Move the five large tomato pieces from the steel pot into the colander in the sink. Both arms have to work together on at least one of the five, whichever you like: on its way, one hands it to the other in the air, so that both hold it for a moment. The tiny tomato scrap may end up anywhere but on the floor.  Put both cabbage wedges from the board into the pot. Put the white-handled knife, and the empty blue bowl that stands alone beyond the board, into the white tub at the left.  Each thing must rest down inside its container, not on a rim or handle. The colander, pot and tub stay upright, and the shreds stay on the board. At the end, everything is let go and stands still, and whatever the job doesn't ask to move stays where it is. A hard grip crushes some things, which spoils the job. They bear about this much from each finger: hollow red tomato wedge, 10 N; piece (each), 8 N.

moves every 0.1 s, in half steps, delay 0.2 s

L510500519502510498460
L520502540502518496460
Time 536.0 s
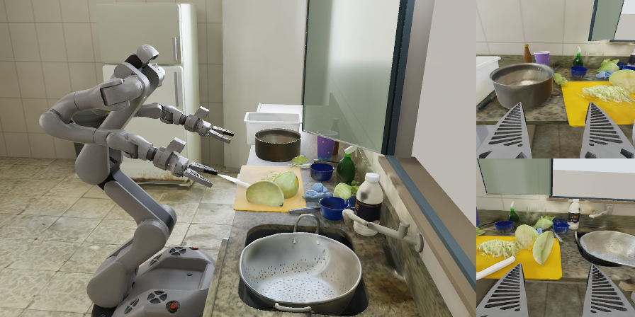C520 R479660629592537489490496401119e321609666 L494657756593534488489497401119e331611762

L539496546502524498460e542566594
L551490545504526500475e559572621
L552488535506528501483
L557486530507524505500
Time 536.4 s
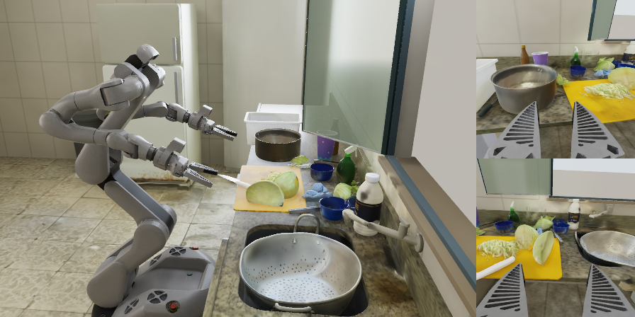C520 R479660629592537489490496401119e321609666 L500656768590535474472500404050e340621776

L565484528507522507500
L571480525509522509500
L575482523511520511500
L578480518513520513500
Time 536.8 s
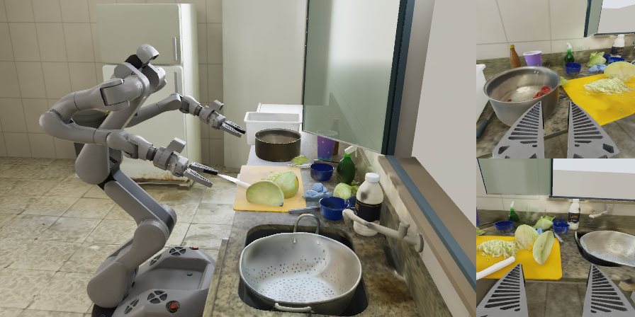C520 R479660629592537489490496401119e321609666 L512655774583543463458503409049e359629798

L576480516516518514500
L578480514518516514500
L577484508518514516500
L573484509516512514500
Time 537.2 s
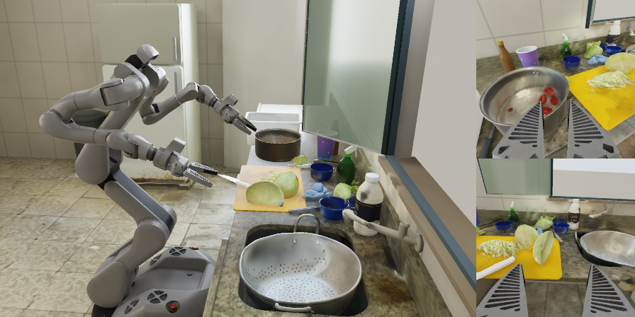C520 R479660629592537489490496401119e321609666 L524653776574553459449506414049e381627815

L573484509518512516500
L577488508518512518500e632396549
L572482513518508514500e612396535
L574486519522506514500
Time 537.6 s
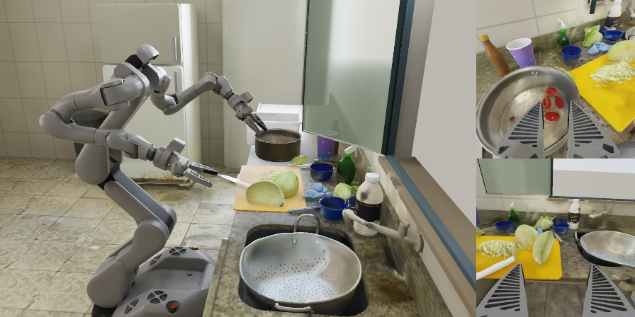C520 R479660629592537489490496401119e321609666 L539654775560568459439507421049e410611827

L575496510522508518500
L568478519517504510500
L566478517517504508500
L554516498518508518500
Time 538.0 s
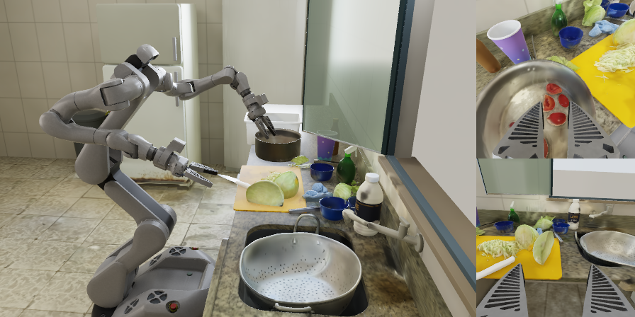C520 R479660629592537489490496401119e321609666 L548658776549580465434508425049e429596828

L551494505513506511500e584458473
L546486501513506509500e575468470
L530510495511506513500
L521512488509504513500
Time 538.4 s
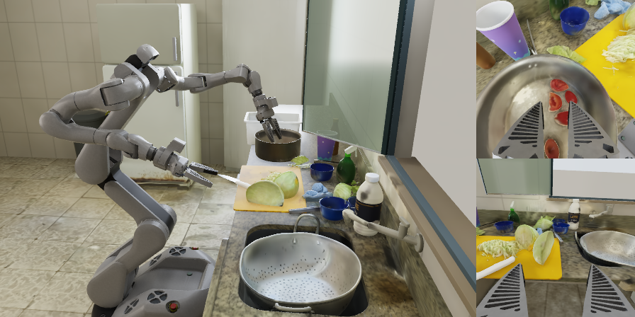C520 R479660629592537489490496401119e321609666 L553667776536589472429507430049e445588824

L519500492505502506500
L512502495503502506500
L502516500505504510500
L504512498505506508500e526476483
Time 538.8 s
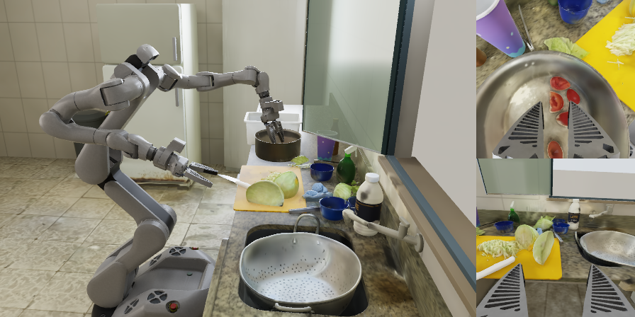C520 R479660629592537489490496401119e321609666 L554671775527593476427504432049e455585819

L508504497502504504500e521474488
L512496501502502502500
L508500503502502502500
L504504498500502504500
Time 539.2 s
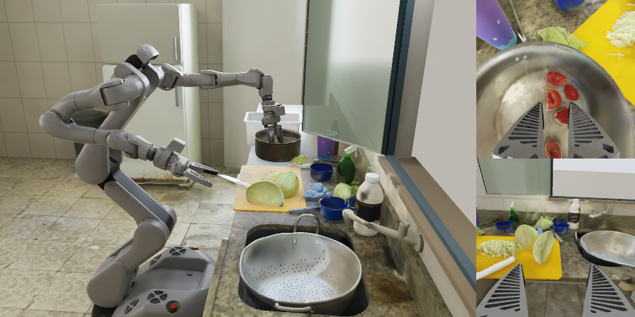C520 R479660629592537489490496401119e321609666 L554674775521595478425502434049e459583816

L502508500502502504500
L504508500502502504500e515480488
L504504498e513476491
L514486501
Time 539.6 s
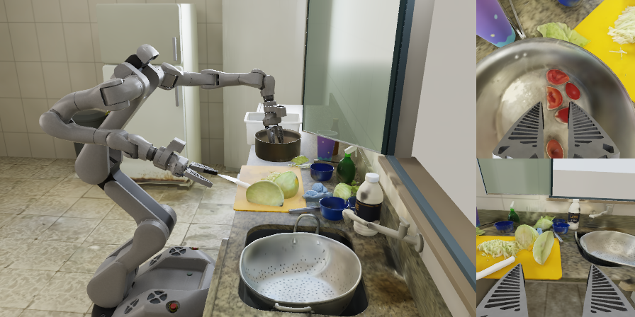C520 R479660629592537489490496401119e321609666 L552678775517596479423499436049e461581814

L510488503
L502498502
hold
hold
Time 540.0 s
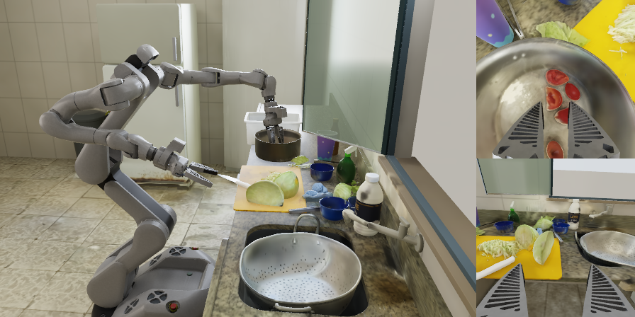C520 R479660629592537489490496401119e321609666 L554677775518596479423500436049e463579813

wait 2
L506516495500498500493
L509530493500496500493
L509536489500496502500
L503526492
L503520494
L502520496
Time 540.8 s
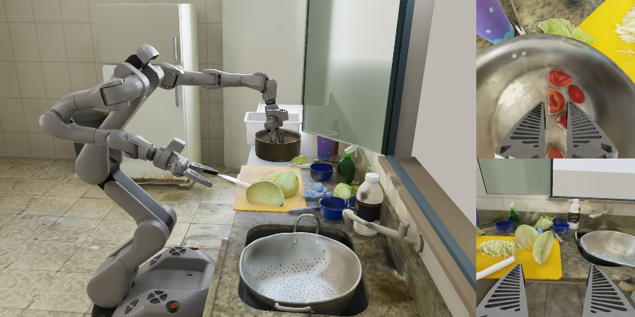C520 R479660629592537489490496401119e321609666 L556681774518596480425500434041e464581812

L501520494
L501516494
L501514494e504496498
L502510496e504494498
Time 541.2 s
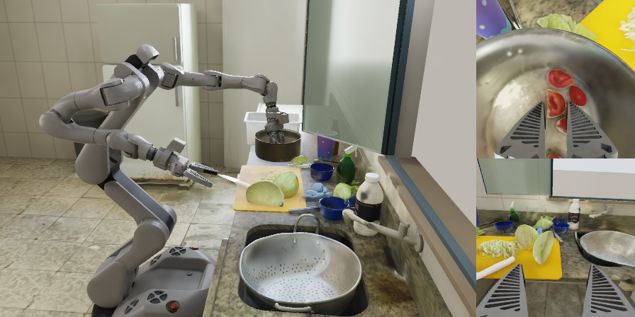C520 R479660629592537489490496401119e321609666 L556685774518596480425500434041e465582811

L506504499
L504506500
L500508498
L500506498
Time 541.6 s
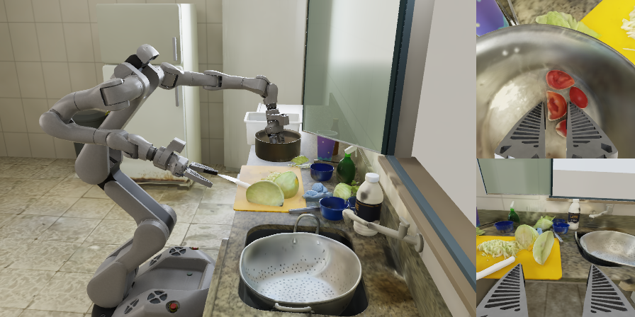C520 R479660629592537489490496401119e321609666 L556687773518596480425500434041e466582810

hold
hold
hold
hold
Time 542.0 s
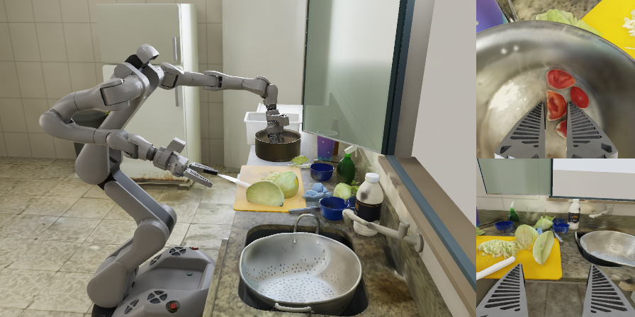C520 R479660629592537489490496401119e321609666 L556687773518596480425500434041e466583810

hold
hold
L500500498500498500489
L500500500500498500489
L496500500500500500494
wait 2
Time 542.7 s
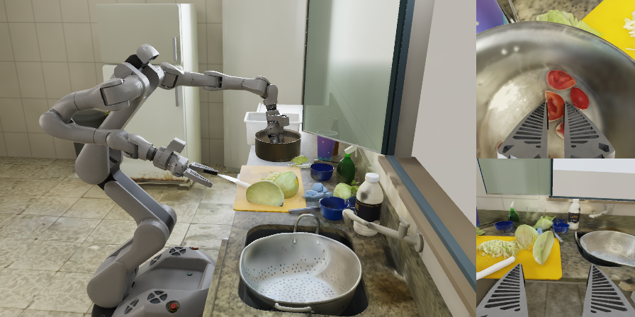C520 R479660629592537489490496401119e321609666 L556687773518596480425500434030e466583810

hold
L502470498
L502442498
L500406502485500495500
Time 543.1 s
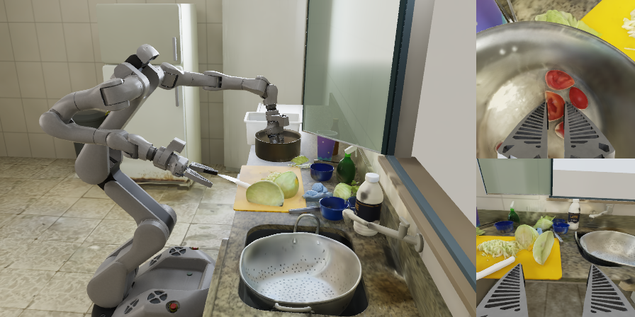C520 R479660629592537489490496401119e321609666 L556686772518596479425500434030e464581811

L497384506473502491500
L490388499465504490500
L484400484463506492500
L489448491479504496500
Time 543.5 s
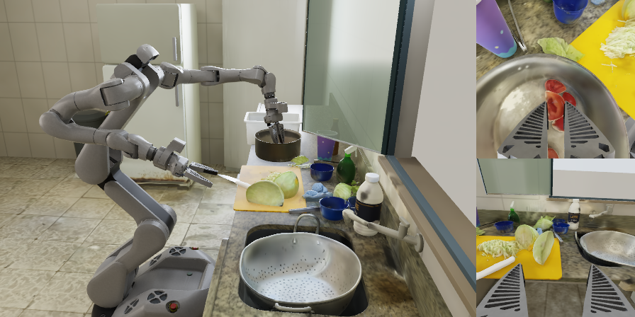C520 R479660629592537489490496401119e321609666 L555663770522589460424490436030e458576817

L496486502
hold
hold
R511496505495494494460 L494492481494502499500
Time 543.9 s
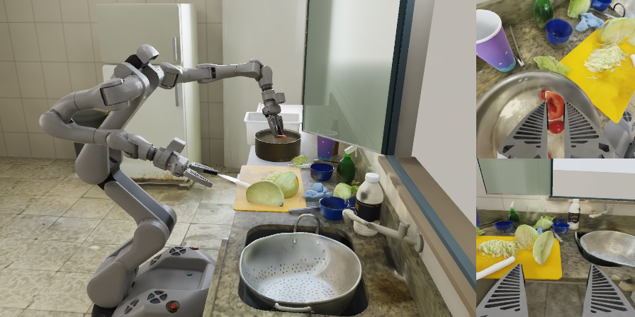C520 R479660629592537489490496401119e321610666 L554659769523586455423488438030e454575820

R521492510491486491460 L488482461486504499500
R531486513487480487477 L485476447482506498500
R538482516484476484500 L484474439480506498500
R530486515488480485500 L485484455486504497500
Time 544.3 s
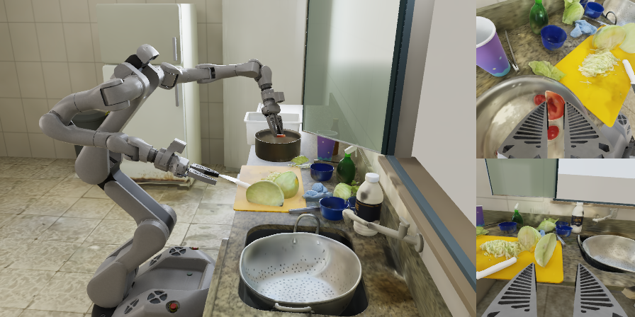C520 R483658631595530496499490400076e322614662 L552654760522581445421482441030e452575821

R530486515488480485500 L485486453486504497500
R534484517486478485500 L482482442482506498500
R529484513489482487500 L485488451486506499500
R529482513489482487500 L485490451486506499500
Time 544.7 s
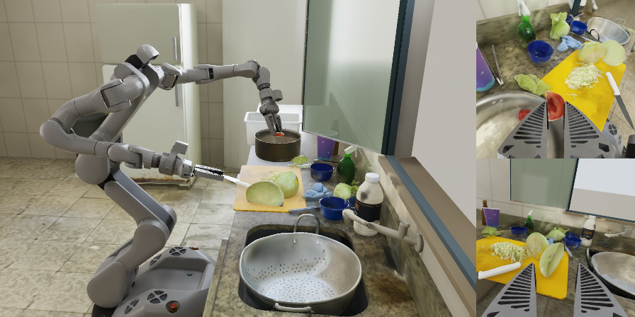C520 R489656633597522508512481403077e325621654 L548650750521574435419476447030e451577822

R532482517486478483500 L484484437482506498500
R527484513488482485500 L485490447486506499500
R529484513487482487500 L483494449486506499500
R532482515484478486500 L481486436482506498500e496534500
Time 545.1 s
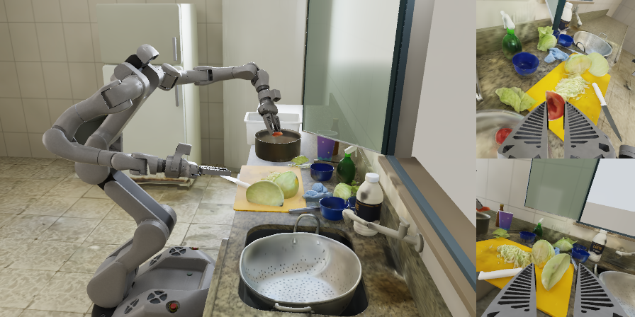C520 R494654636597515517521473406077e330627647 L546648741519567428417471452030e450579822

R527482513487480487500 L484494445486504499500e496534500
R527482513489480487500 L472512443484506504500
R530480515486478483500 L473498434480506502500
R525482511488482485500 L482494446484506500500
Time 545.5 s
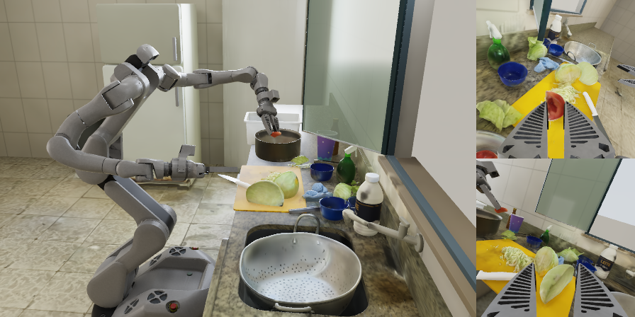C520 R500651639595508531532461413077e337634638 L542644728516556419415466459030e449584822

R525480511487482487500 L482496446486506499500
R528478515484478486500 L479490434482506498500
R525480511487482487500 L480492444484506500500e499536494
R525478510486482485500 L480496444484506500500e501540492
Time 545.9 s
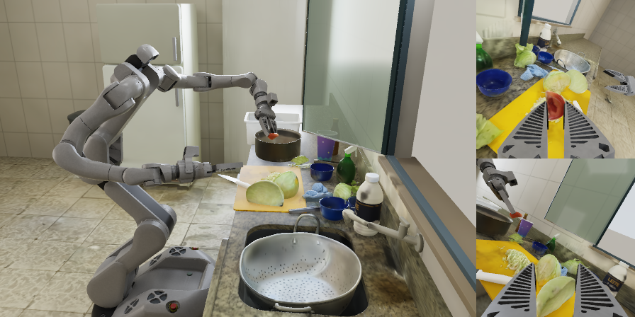C520 R504648642590503543539451422077e346640630 L539641717514546412414462467030e450589821

R527478513484478486500 L473500434482506502500
R525480511489482487500 L478498444484504502500
R526478513489482487500 L480492444484504500500
R524478518484478486500 L479490436482504498500
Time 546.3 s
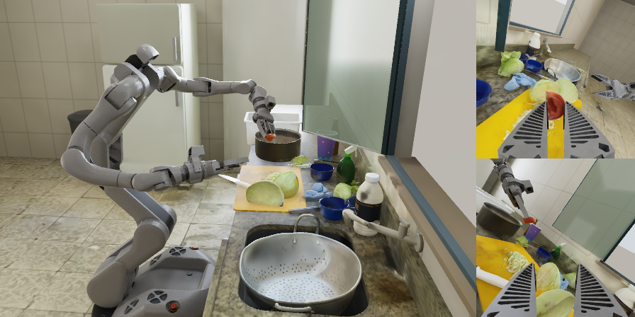C520 R509646644585501552543442431077e355643623 L535641707511537408413459473030e450595820

R522478514487482487500 L478492444484504500500
R524478514486480485500 L478492442484506500500
R526478519484478486500 L479488434482506498500
R525478511487482487500 L482492444484504500500e504546481
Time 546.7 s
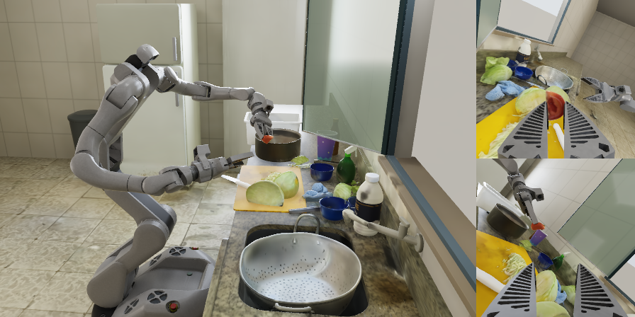C520 R512643647577500564547432443077e367645616 L532639697508527404412457480030e451601818

R524476516487482487500 L480494444484504500500e502548480
R526478521484478486500 L477496434482504500500
R526476515486482485500 L482498446484502502500
R532476521486482485500 L486498443486502501500
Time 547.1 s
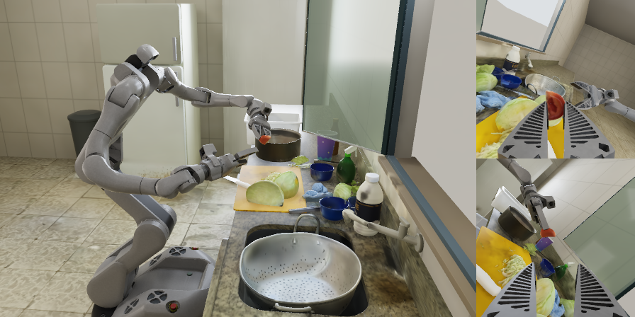C520 R517640651567501574548423457077e380646610 L528636685506515401411456488030e452608814

R535480533486478485500 L488496437484502500500
R535476527489482487500 L488496443486502499500
R532478523493490491500 L496502458492502499500
R525488530497496494500 L501502466
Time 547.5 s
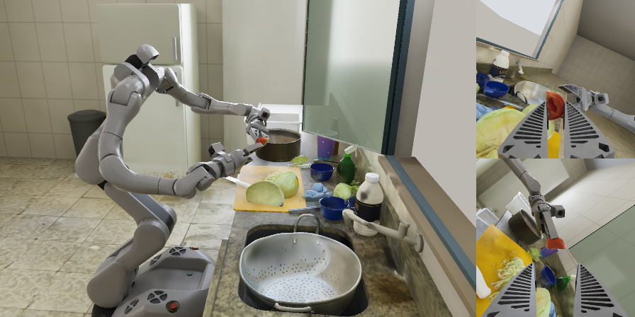C520 R523637657557502582546416470077e396646607 L525635673504504400411454495030e454616808

R519496530 L503500472
R517496524500498498500 L504498476
R516496518 L504502481498498500500e501516486
R514498515 L502502484e501516488
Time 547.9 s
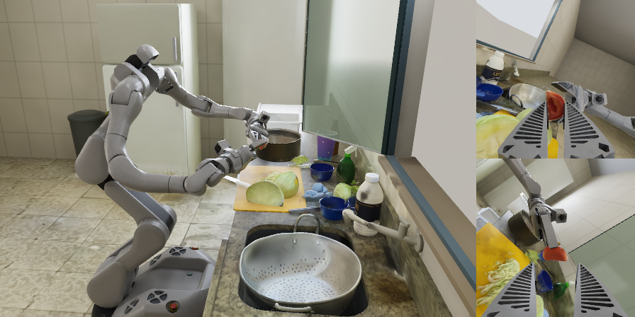C520 R527636662555502583545415472077e401646608 L525635668504502400411455496030e455619805

R511502513 L501508488
R509500511 L501506490
R509498511500498498500 L501506490
R509500511 L501506490
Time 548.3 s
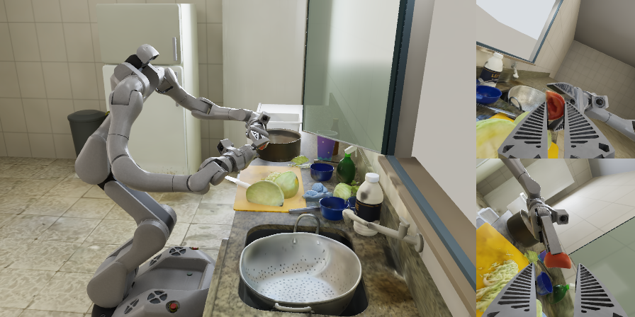C520 R528637664555502583545415472077e404646609 L525635666504501400411454496030e455620804

R509500511 L501506490
R505500508 L501506492
R502498504 L502504496
L502504498
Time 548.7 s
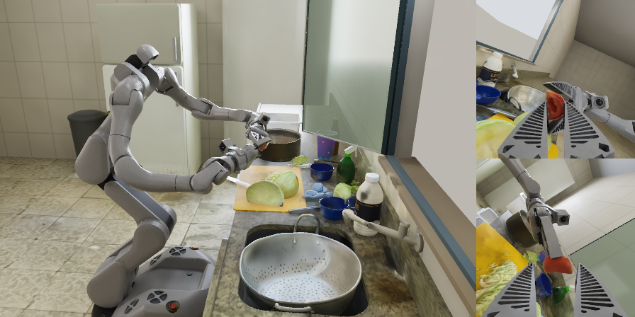C520 R530637666554502584544414473077e405647610 L525635664504501400411454496030e456621803

L502504500
L502504500
L502506500
L500504500
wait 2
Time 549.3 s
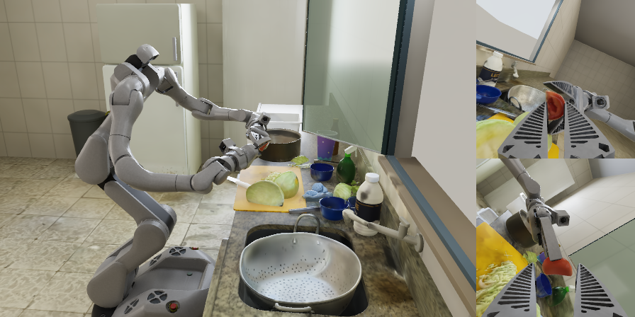C520 R530636666554502584544414473077e405647610 L525635664504502400411454495030e456621803

hold
R498498502500500500472
R498496502500500500472
R498498500500500500486
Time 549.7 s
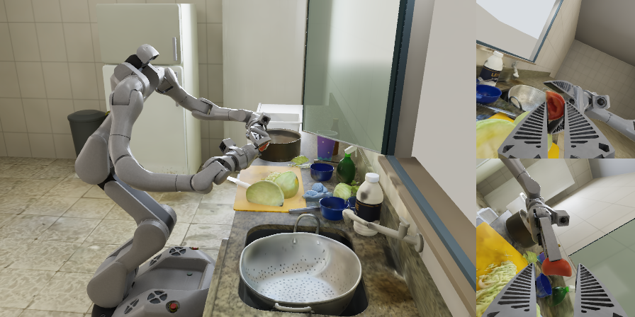C520 R530636666554501584544414473063e405647610 L525635664504502400411454495030e456621803

hold
hold
hold
hold
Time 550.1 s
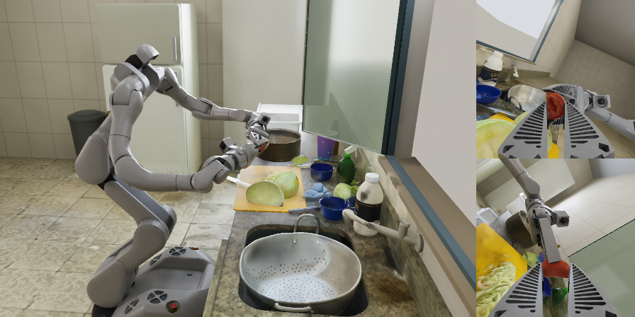C520 R530636667554501584544414473049e405647610 L525635664504502400411454495030e456621803

L500500500500502498518
L500500500498500498518
L502498500498500500511
hold
hold
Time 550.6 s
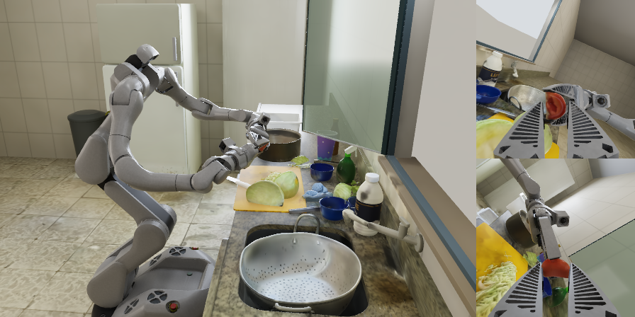C520 R529636666554502584544414473049e405647610 L525636664504502400411455496047e456621803

hold
hold
R491504475 L499500528
R485508451 L500500556
R485516433501504506500 L510506559510500497500
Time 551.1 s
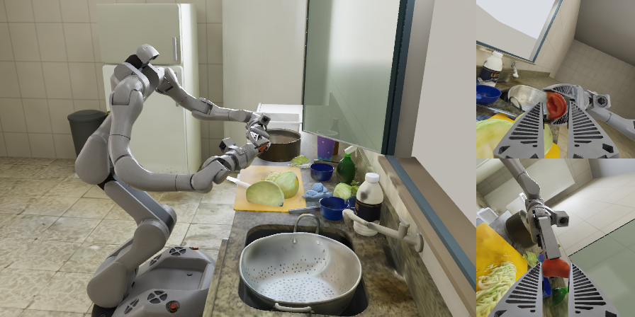C520 R528636663554501584544414473049e404646609 L525635667503501400411454497047e456619804

R485516429505508510500 L515508547522500496500
R485520433507508511500 L514502537524502496500
R489524435512512517500 L521502530530500495500
R495520430516516522500 L525506524537500492500
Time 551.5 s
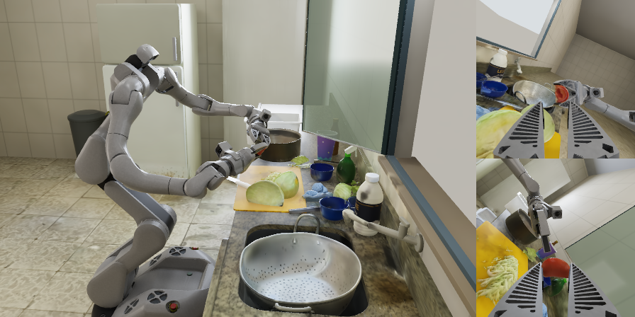C520 R526637650559500581547418466049e400644605 L527636676503514401411456492047e456612808

R495520454512512517500 L518502514527502493500
R498522456512514517500 L517498512525502493500
R502518443518518520500 L520508514535500492500e529460491
R503524435521522526500 L526504517541500488500
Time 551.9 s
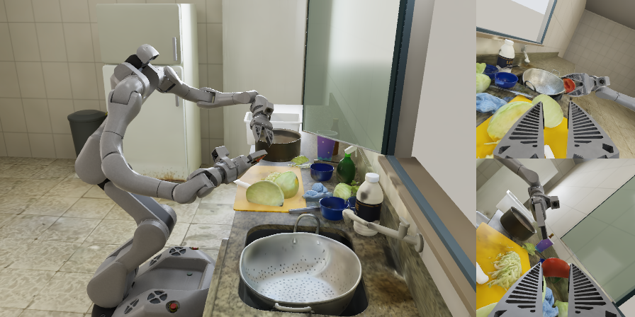C520 R526640638567499575552428453049e392643604 L530638679502534406409462484047e461603808

R504528437519522526500 L524500516539502488500
R504530441519522526500 L524500520539502488500
R506530441519524524500 L524498522539502486500
R506530441519524524500 L525498526539504486500
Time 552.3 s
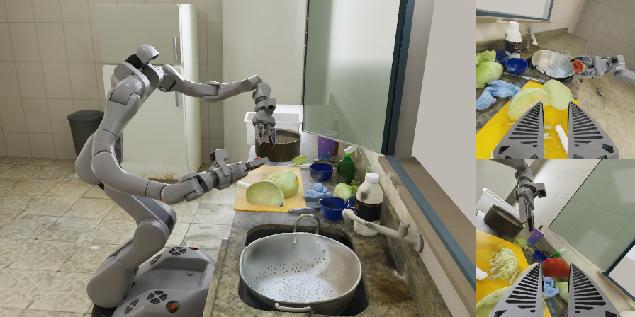C520 R527642627576501565554443438049e385642603 L533641682504556417407471476047e467595805

R506532443519524524500 L525500528539506486500
R508532445519526524500 L526496534539506486500
R508532445517526524500 L526496538539506484500
R507534447517526524500 L525494544537508484500
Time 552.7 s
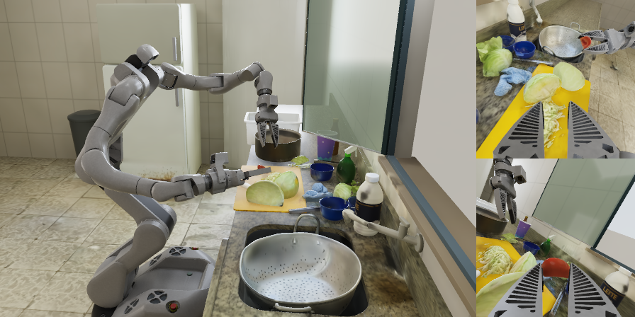C520 R529646614586506551549459423049e377640602 L537645688506577436404486474047e474582800

R507536447517526524500 L523496548537510484500e513412471
R507536447516526522500 L526496556537510484500e507412473
R507534447514526523500 L530486559534510482500
R507534447512528523500 L524488562534512482500
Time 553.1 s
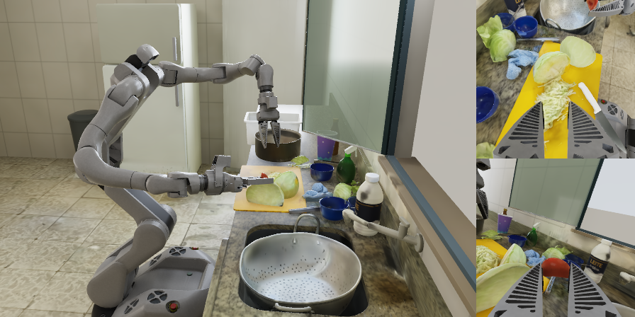C520 R531652602593516534537478410049e371638602 L540648700511592461402502479047e478566793

R507534449512528523500 L517492565535514484500
R505534453512526523500 L513492567533514487500
R503532453510524521500 L513492567531514487500
R503522468505518514500 L511492547523510490500e489448489
